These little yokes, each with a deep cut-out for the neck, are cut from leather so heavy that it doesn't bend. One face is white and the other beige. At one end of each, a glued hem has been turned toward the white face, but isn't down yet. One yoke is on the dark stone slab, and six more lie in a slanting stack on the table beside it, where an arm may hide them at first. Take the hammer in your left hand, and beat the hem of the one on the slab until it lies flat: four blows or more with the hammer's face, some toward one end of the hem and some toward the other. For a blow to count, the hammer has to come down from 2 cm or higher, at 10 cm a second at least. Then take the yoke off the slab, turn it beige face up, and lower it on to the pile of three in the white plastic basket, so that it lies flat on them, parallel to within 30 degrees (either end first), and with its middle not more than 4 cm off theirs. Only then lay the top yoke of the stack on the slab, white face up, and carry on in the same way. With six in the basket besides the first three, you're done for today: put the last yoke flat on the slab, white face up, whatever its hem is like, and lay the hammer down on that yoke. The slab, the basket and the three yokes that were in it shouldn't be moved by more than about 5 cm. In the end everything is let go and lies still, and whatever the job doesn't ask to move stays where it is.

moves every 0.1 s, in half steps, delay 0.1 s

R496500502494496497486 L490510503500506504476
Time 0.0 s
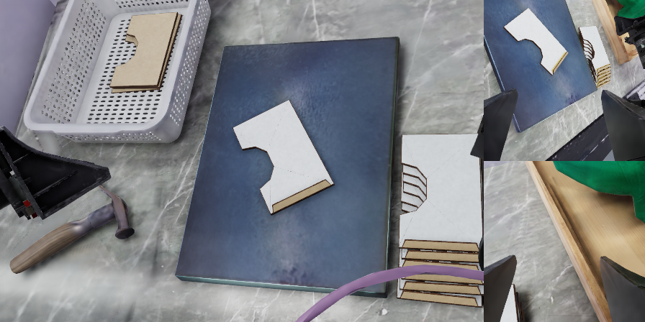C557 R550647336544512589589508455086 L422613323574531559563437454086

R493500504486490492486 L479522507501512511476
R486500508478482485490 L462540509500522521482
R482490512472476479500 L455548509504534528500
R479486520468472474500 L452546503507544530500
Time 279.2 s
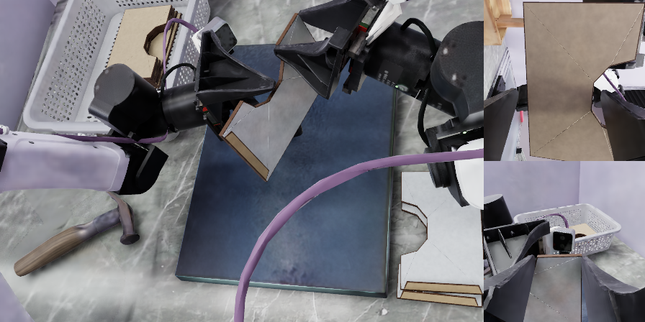C557 R481604350419474553555500584048 L477622339599489503489401509085

L499496498
L500496500
L499496498
L502496499
L500496500
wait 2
L505496497498498492500
L508498498494498485500
L511500496489500479500
L515510499480500477500
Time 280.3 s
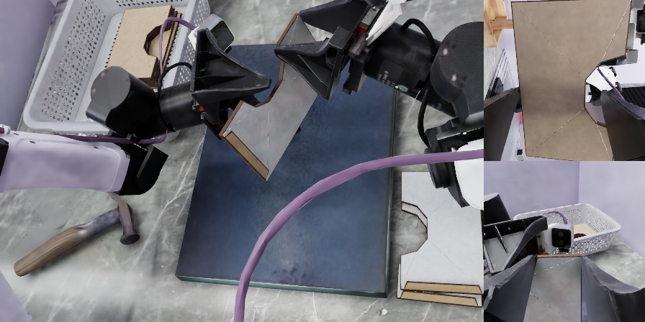C557 R481604350419474553555500583048 L477621339599484503484402507085

L516510496481500483500
L513498495488500486500
L509488495498500488500
L505490497499498489500
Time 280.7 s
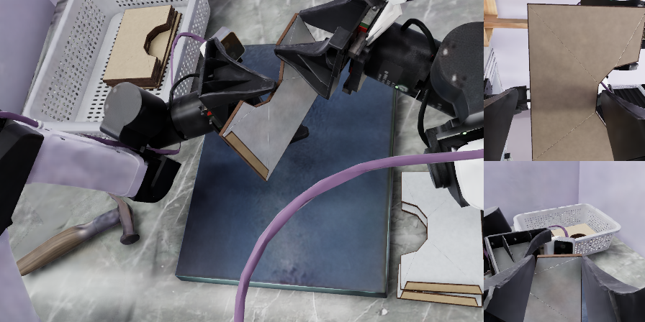C557 R481604350419474553555500583048 L478623339598480504480403515085

L505494497500498491500
L506496499500500491500
L505498497501500493500
L503498496502500495500
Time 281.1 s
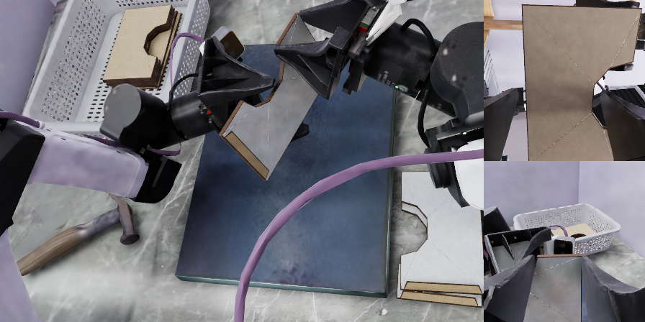C557 R481604350419474553555500583048 L479623339598480506479404517085

L501492497505500493500
L498486496507500492500
L498486496508500493500
L498486496508500493500
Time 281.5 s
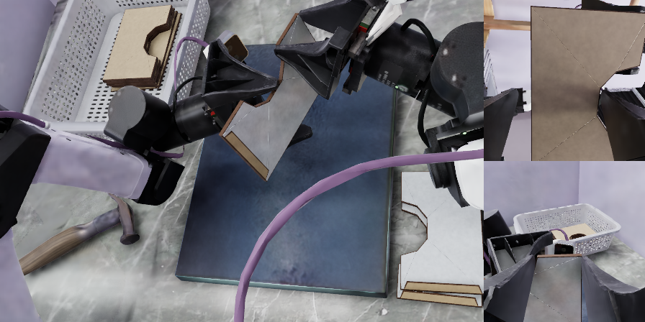C557 R481604350419474553555500583048 L479624339598480506479404518085

L497486495508502493500
L498486496509500495460
L498486496509500495460
L498488496507500496460
R498494501 L499494494505502497460
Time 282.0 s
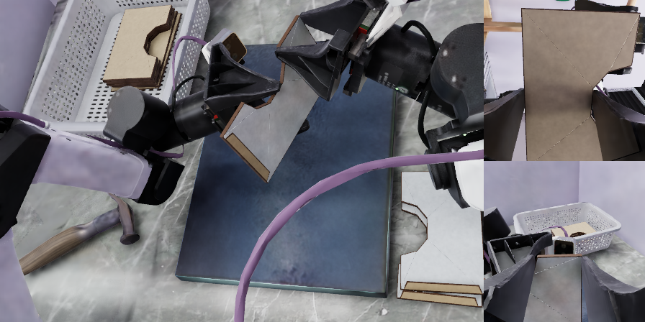C557 R482605350419474553555500583048 L479623340597479507478404517067

R500494500 L499494494505502497460
R500494500 L499492494505502497460
R498494501 L499492494505502497490
R498494501 L500492496505502497490
R500494500 L498492496505500497490
R500494500 L498492496
R498494501 L498492496
R500494500 L498492496
R500494500 L498494496
R500494500 L498494496
R498494501 L498492496
R500494500 L498492496
R500496500 L498494496
R500494500 L498494496
R500494500 L498494496
R498494501500500500515 L498494496
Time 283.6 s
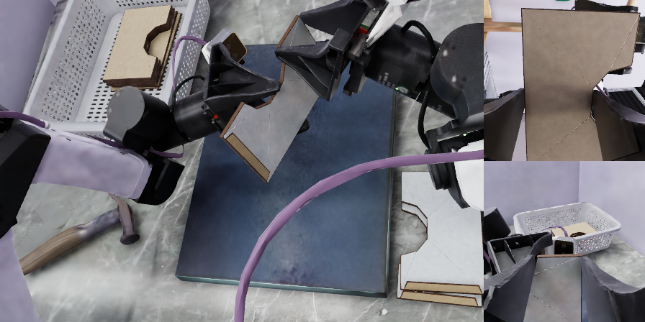C557 R482605350419474553555500583048 L479623340597479507478404517067

R500496500500500500515 L498494496
R500496500500500500515 L498494496
R502504499 L497492499
R502510499 L495492503
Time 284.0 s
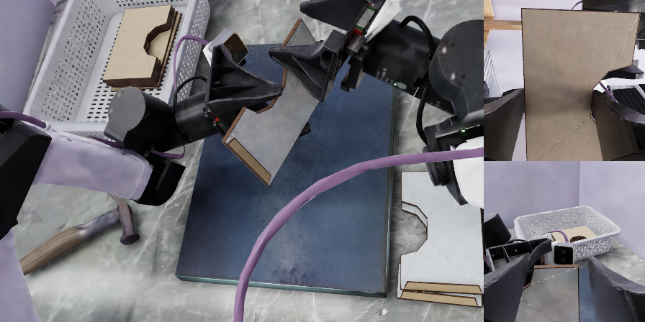C557 R481603350419473553555500584062 L479623339598479505478404515067

R502510499 L495492503
R502510499 L495492503
R516508491495500496500 L496492502
R527506483494500494500 L496492502
R538516473491496484500 L483496514503498501490
R545534466487492473500 L468500524506498506490
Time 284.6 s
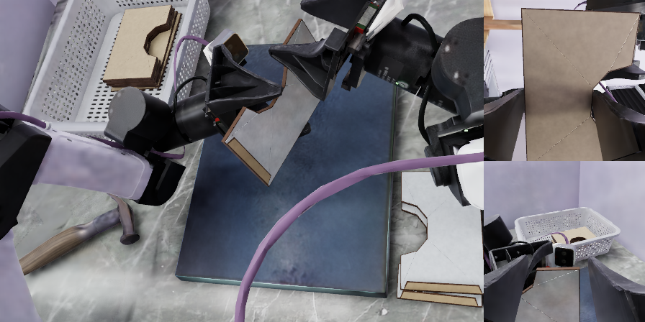C557 R483600348420473553555499583062 L479623339598479505478404516067

R539566467479488461500 L449504539510496518490
R527592470473486455500 L434508554514494529490
R513594477474484460500 L445512546507496530490
R511596478474484460500 L452534549497496545490
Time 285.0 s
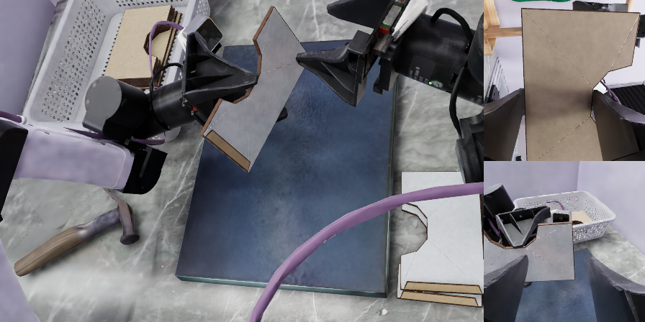C557 R489605344415489552553495585062 L469618345598480507480402499067

R515590481477484458500 L455560556487496555490
R515572482483486464500 L463570554480496554490
R517570477483484461500 L450566563480494556490
R518576474482484459500 L438566566481492561490
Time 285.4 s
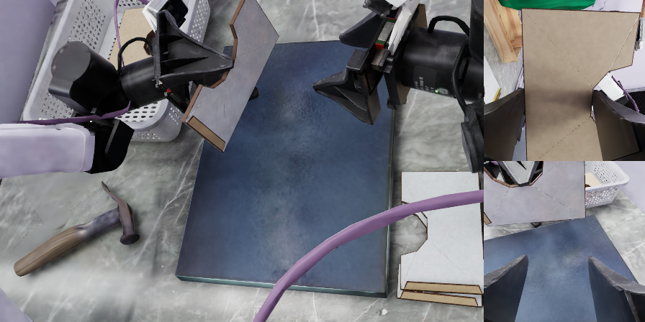C557 R490614343414509550549493587062 L464618353599493511494401490067

R517568473483484464500 L444564551478496555490
R518572470481484465500 L433564552480494559490
R519580469479484461500 L421562552482494562490
R519572476480486468500 L423558542480494559490
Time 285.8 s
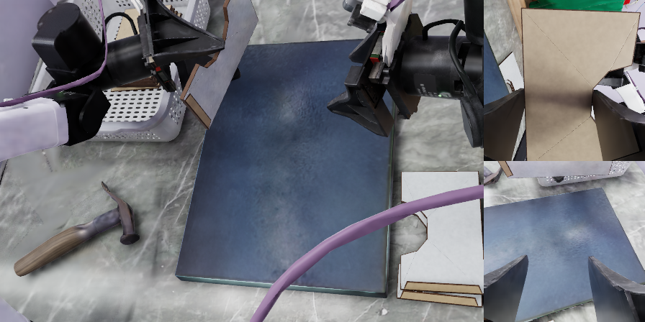C557 R493621340414527544543490590062 L458621363598508518510402485067

R521580475478486464500 L412556543482494562490
R520586473477486462500 L404556545484492566490
R518576474479488466500 L409556534481492561490
R518576474479488466500 L403562535479492566490
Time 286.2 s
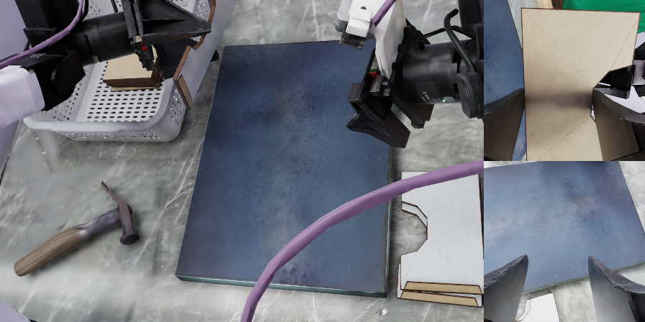C557 R497630339420545539539489592062 L451620373594522525527406478067

R515576469478486464500 L397574533476490568490
R511566474480486468500 L409584517470492562490
R512568473479486466500 L407594514467492561490
R515570474478486464500 L407592505466492559490
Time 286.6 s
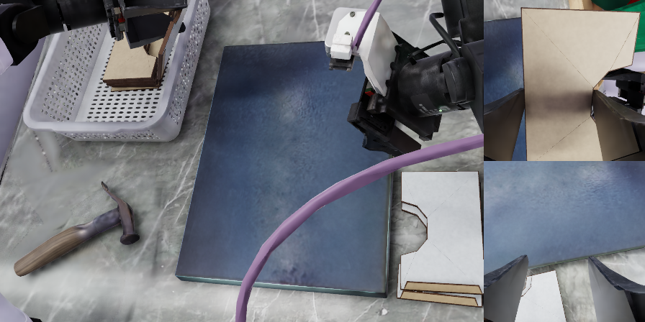C557 R499638336428561532533490594062 L440620385585539536550418473067

R514564476481486469500 L424584489463494550490
R516566475480486468500 L424576489465494549490
R517568473478486464500 L422572490468494549490
R513558477481488469500 L431568485468496542490
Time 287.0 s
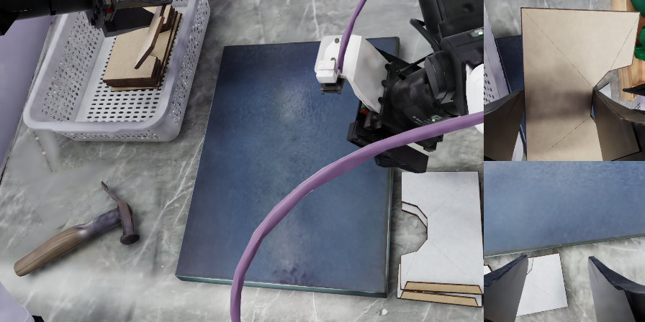C557 R502646334439575525527491596062 L431624394572554544567431473067

R513562474480488468500 L423568487469494544490
R518566474478488464500 L418570488468492545490
R517560477479488470500 L430566484467494541490
R514562479478488469500 L424566487469492544490
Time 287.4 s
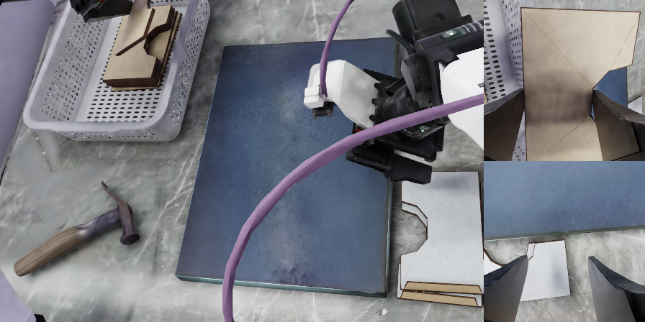C557 R504653331452586517521493597062 L422625403559562552580446474067

R514564479477488467500 L421568484469492547490
R508554482480490472500 L429566479467494541490
R505560484482490476500 L422568483468492542490
R508562485485494481500 L415572482469490544490
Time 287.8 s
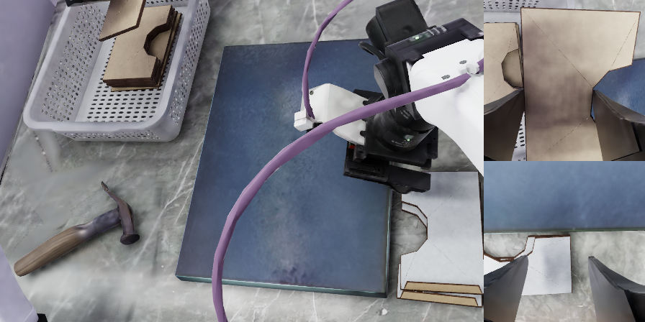C557 R505661330465593510517496598062 L414626411544568559589462477067

R506558485485494485500 L424570478467492541490
R502546487489496492500 L427570474469492540490
R500534487489496497500 L434572467468492538490
R497524486491496500500 L439572463467494536490
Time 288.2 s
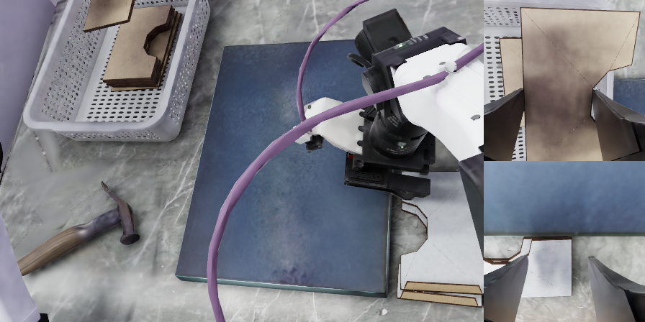C557 R506665331471595508516496599062 L405628419529570565596478481067

R497524481489496501500 L445568462467494532490
R496524480488496502500 L455572456467496527490
R496524480488496502500 L462576448464498522490
R494522481488496502500 L469578444463498520490
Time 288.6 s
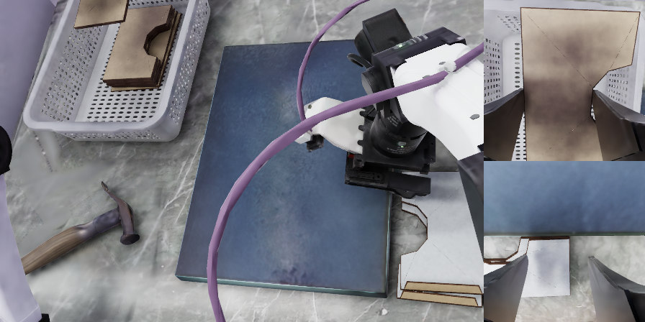C557 R507666331472596507516497599062 L400629422518571568598489485067

R495516482490496503500 L474582444464498517490
R494508485493498504500 L478584446465498515490
R495504487495498503500 L479584445465500515490
R496502489 L480568447469500515490
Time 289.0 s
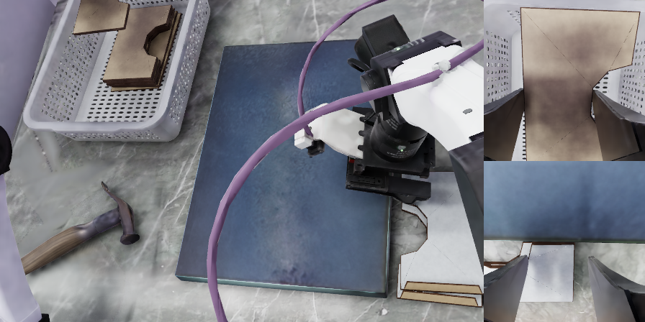C557 R506668329471596504514500599062 L398634422513573567599494487067

R498500492 L486554449472502511490
R499500494 L486548446471502509490
L489538442470502507490
L491536441471502505490
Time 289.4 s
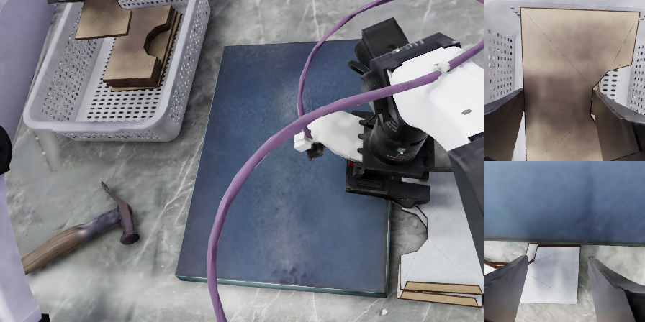C557 R506668328471596503514501599062 L397637424511573567599496488067

L492538439469502506490
L492538439469502506490
L492534439469502506490
L493534440471502505490
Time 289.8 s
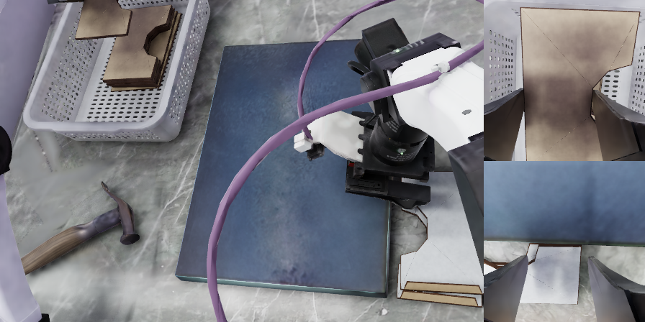C557 R506668328471596503514502599062 L397637423511574567599497487067

L493532442470502503490
L495528448474500503490
L496520455479500503490
L497512465485500501490
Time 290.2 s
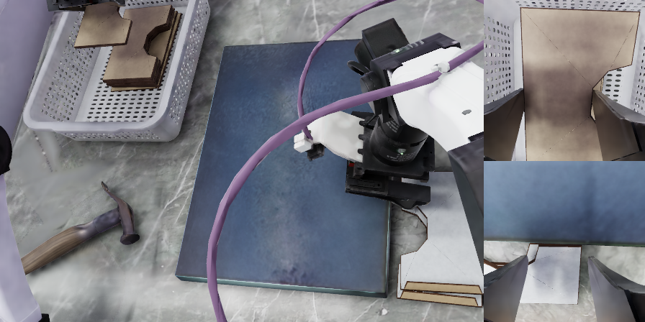C557 R506668328471596503514502599062 L396640419510578561599498487067

L496508472487500500490
L497504479491500500490
L500498488
L501492497
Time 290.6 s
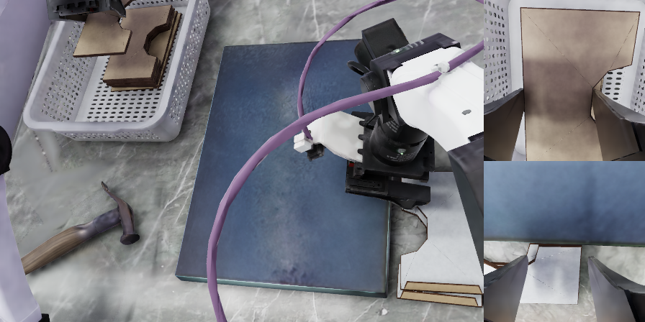C557 R506668328471596502514502599062 L396643416510582556599497487067

L501490502
L499490503
L500492504
L500494504
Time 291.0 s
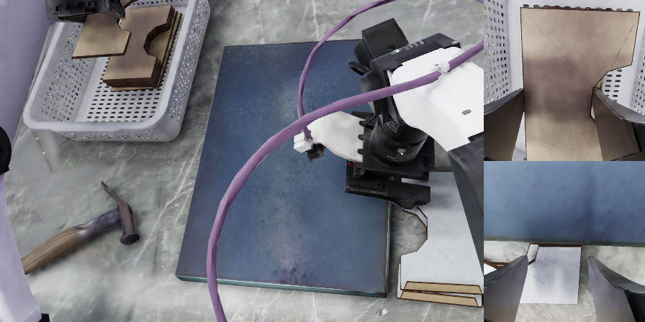C557 R506668328471596502514502599062 L396642415510582556599497487067

L500498504
L500500504
L500500504
L500500504
L500500504
L500500504
L500500504
L500500504
L500500504
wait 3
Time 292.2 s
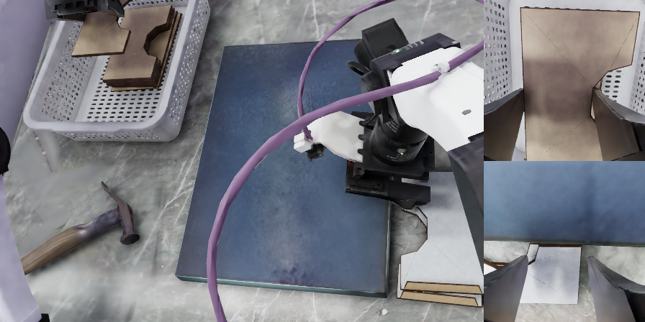C557 R506668328471596502514502599062 L396641416510582557599497487067

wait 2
R502504504 L502518504
R504508503500498500500 L503534505
R504512503 L502560508
R503514505 L500576504
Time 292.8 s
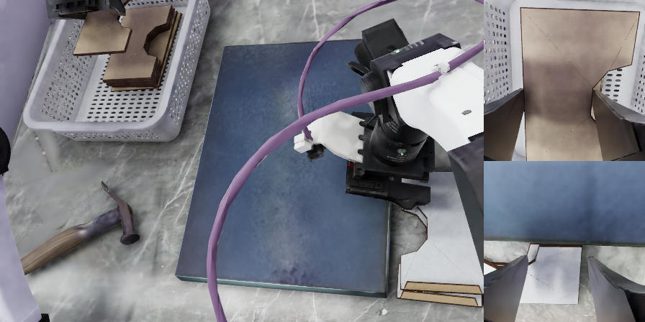C557 R506668328471596502514502599062 L396644417510581557599497487067

R503514505 L501568506
R501516506 L501554511
R503516505 L501542511
R502516504 L500540509
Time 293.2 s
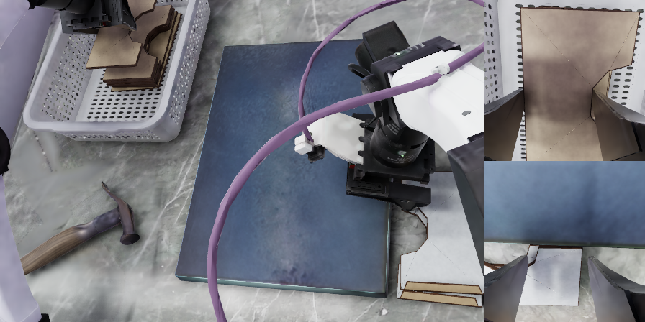C557 R506669328470596503514501599062 L396652418510581557599497487067

R503516505 L502542504
R502516504 L500538500
R502518504 L499542498
R504520503 L500548496495500498490
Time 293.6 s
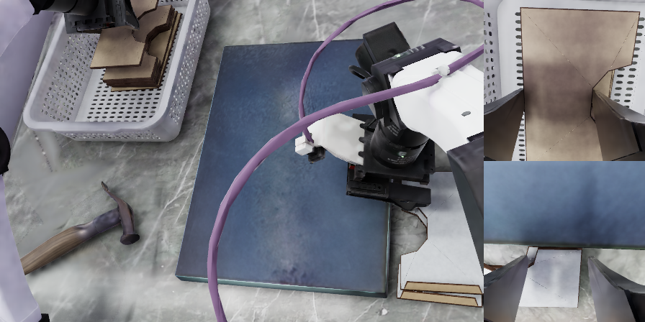C557 R506669328470595503514501599062 L396654419510580559599497487067

R504520503 L500550496493500499490
R504520503 L502550495493500499490
R504518503 L502544495493500499490
R504518503 L501546493493500499490
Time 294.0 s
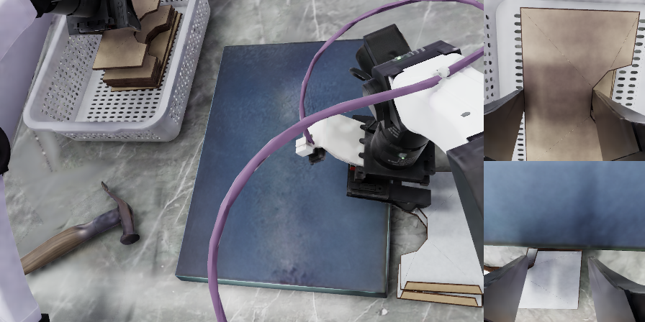C557 R506670328470595504513500599062 L396655420510579560599497487067

R504516503 L499546489491500500490
R504516503 L500546488491500500490
R504516503 L500542488491500500490
R503514501 L500540488491500500490
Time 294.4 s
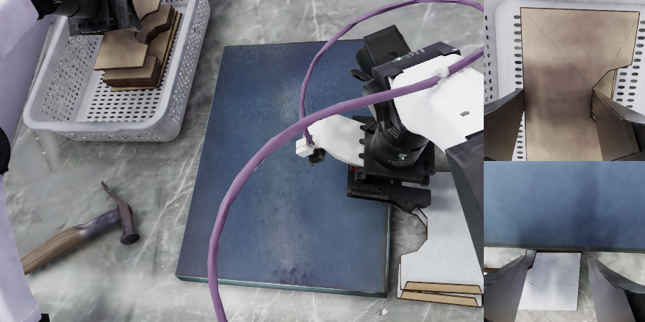C557 R506671328470595503513501599062 L396656420510579560599497487067

R500506500 L499536489491500500490
R500504500 L501530493493500499490
R500504500 L500524496493500499490
R500504500 L503522496
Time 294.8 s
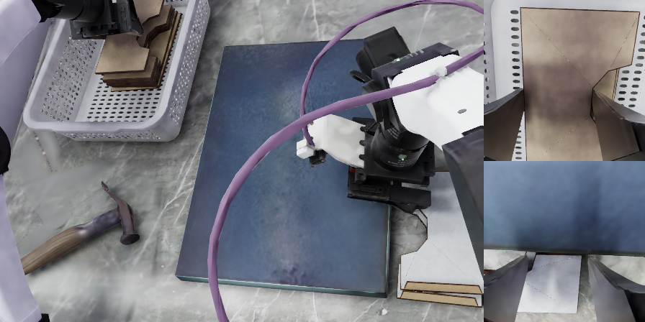C557 R506671328470596503513501599062 L396658419510580559599497487067

R500504500 L501516497
R500504500
R500504500 L502494499
R500504500 L502494499
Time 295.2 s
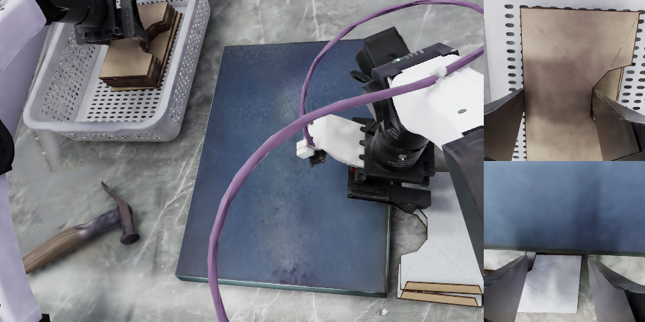C557 R506671328470596503513501599062 L396661419510581557599497487067

R500504500 L502494499
R500504500 L500494500
R500504500 L500494500
R500504500 L503494501
R500504500 L501496502
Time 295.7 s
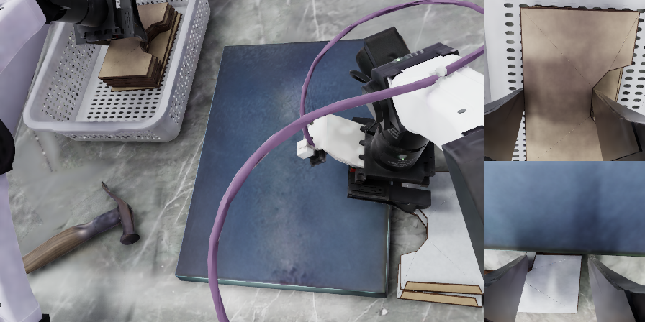C557 R506671328470596503513501599062 L396661418510582556599497487067

R500504500 L501496502
R500504500
R500504500
R500504500
R500504500
R500504500500500500460 L500498500503500501514
R500504500500500500460 L500498500502500499509
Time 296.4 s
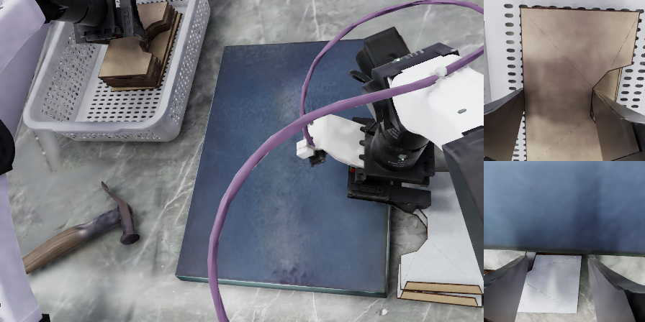C557 R506671327470595501512503599052 L396661418510582557599497486067

R499504507503500501460 L500500500502500499509
R500504509504500500460
R503502514504500500460 L500482496
R504498520504500500460 L499466489
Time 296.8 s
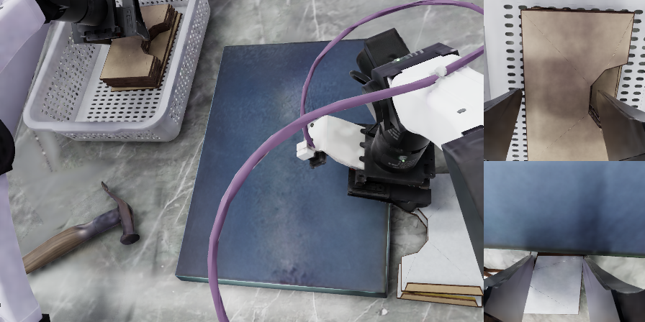C557 R506671327470595501512503599050 L397661419511582557599497486076

R508496527 L497438481500502500500
R510492535 L497410474500504500500
R512490539 L496396472500506500500
R513478541509502500490 L496374475504512498500
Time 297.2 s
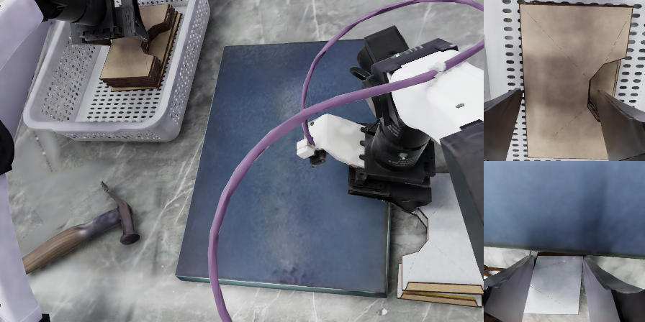C557 R506671327469595497512507599050 L397657417511583555599496486076

R513468541511502499490 L495368473502516499500
R514456542512502498490 L493372465497520499500
R514456538512502498490 L490406465496516500500
R505426529511500499490 L489426442488522500500
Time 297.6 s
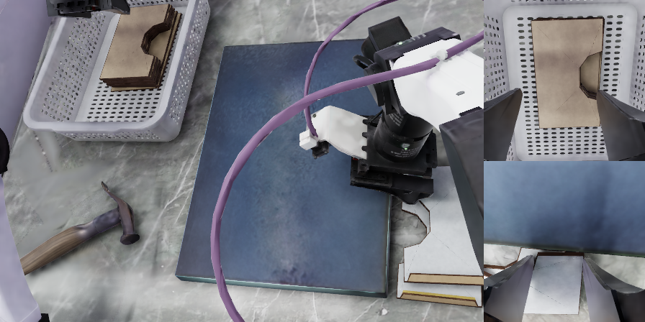C557 R507670331469595500511504599050 L397635418517578561598496478076

R498404522505498497490 L488450420481528499500
R478402526504496498490 L487460398481532499500
R458414527 L485462390487532498500
R449440514498494496490 L486470382492530498500
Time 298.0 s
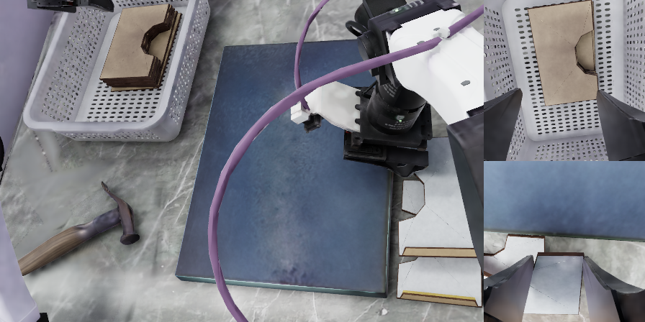C557 R504660339468595505509498600050 L395633407524583550594493468076

R433464507493494495490 L490470389498530496500
R426470511494496497490 L492480402504530495500
R423470521 L491492409504530495500
R443468517499504498490 L494496435504524495500
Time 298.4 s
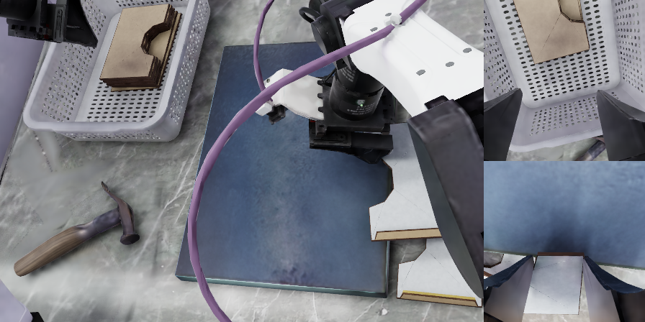C557 R492659342469595500502501600050 L393631389531585544590490457076

R443468517499504498490 L493496438504522495500
R439466517498504496490 L494498430504524495500
R426466527499502498490 L492504411502526495500
R441468516 L495496428503522496500
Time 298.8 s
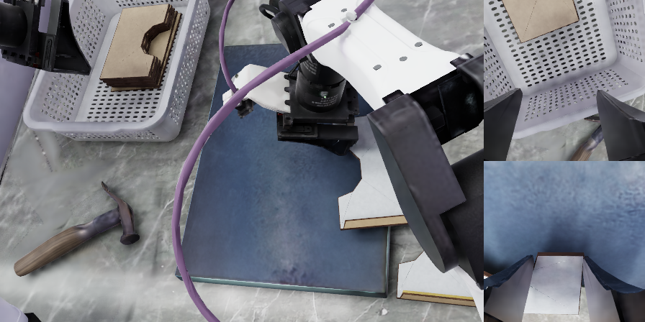C557 R482659348469595499499500600050 L392633379536585540585488449076

R447474508498502496490 L496498429504522495500
R454474507498502496490 L497508424502524495500
R443474517 L494524405497528495500
R453474510499502498490 L496516425499522494500
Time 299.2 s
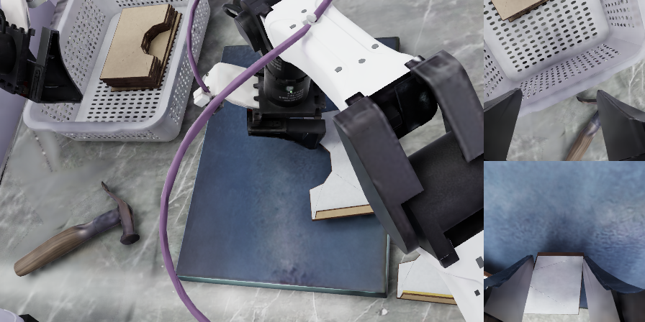C557 R473661352469595499496500600050 L390634368540584537580487441076

R469486497 L497516424499524494500
R485496492496504497490 L499522419498524492500
R488502495 L498532401494528494500
R489498497 L499524419494522494500
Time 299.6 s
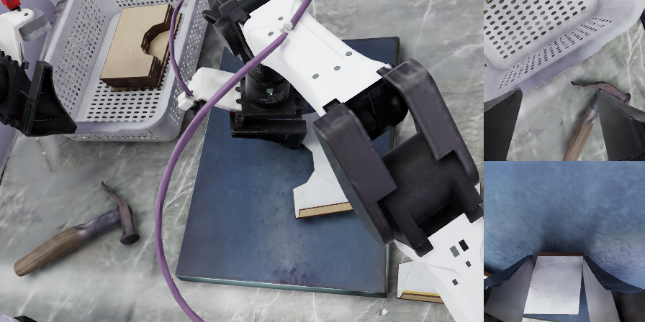C557 R469665353470595496495503600050 L388637358544583533574486434076

R488490500 L500522416496524493500
R488482500505504502490 L501524410493526492500
R488486500505504502490 L500536391491528491500
R488488500 L505526409491522491500
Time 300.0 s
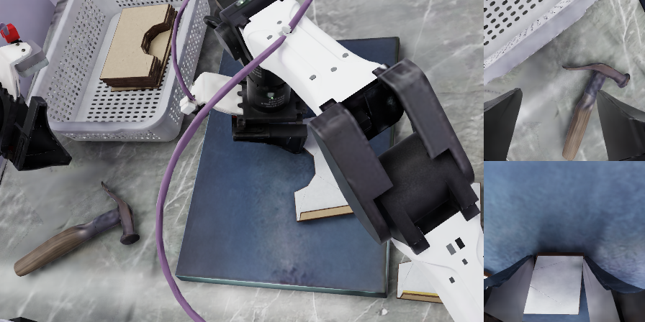C557 R468666353471596495495503600050 L386641348548583529568487428076

R488490500 L506534410491526491500
R490494499 L509542411490528490500
R490496499 L508550409487528489500
R490494499 L511564419487530489500
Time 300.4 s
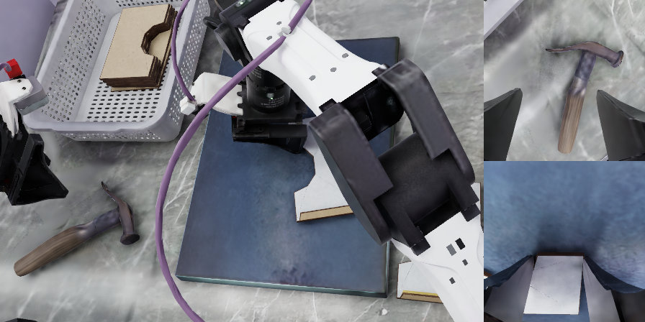C557 R468666353471596496495503600050 L385647338551583523560485421076

R488494500 L514570438490530490500
R488494500 L516566450492526489500
R491494500 L516564466494520489500
R490494499 L514558476494514489500
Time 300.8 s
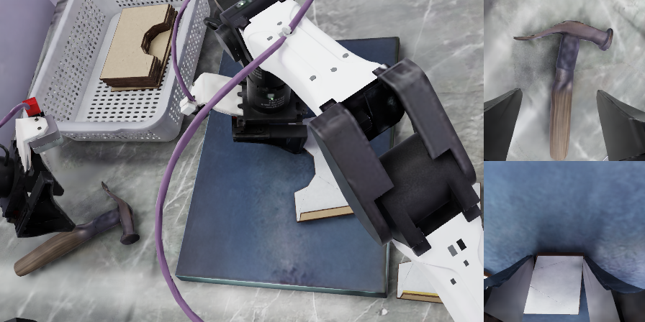C557 R468666353471596496495502600050 L385656331554583514550482415076

R490494499 L515554481494510489500
R491494500 L515546481494508489500
R491494500 L513536482495506491500
R492494498 L514530479495504491500
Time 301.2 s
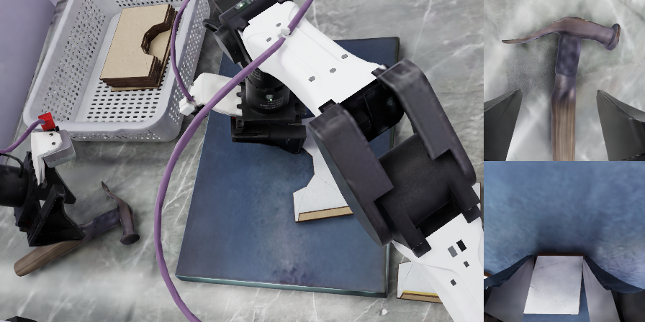C557 R468666353471596498496501600050 L385662331555583513546482413076

R495494496 L514528479493502490500
R497494495 L514528476491502491500
R499494494 L515528474490502490500
R499494494 L515528474490502490500
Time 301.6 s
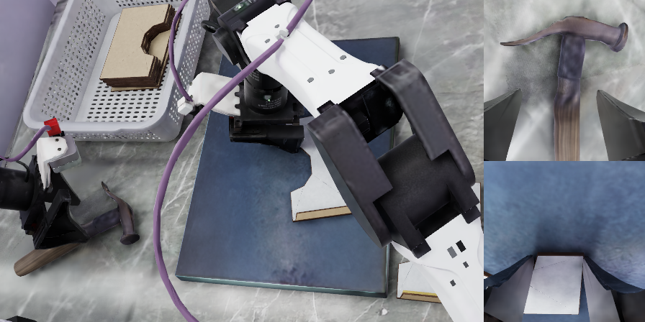C557 R467666353471596499497500600050 L385665331555583513546484413076

R499494494 L517524473490502490500
R500494496 L515518474490502490500
R499494494 L515512474490500490500
R500494496 L515510474490500490500
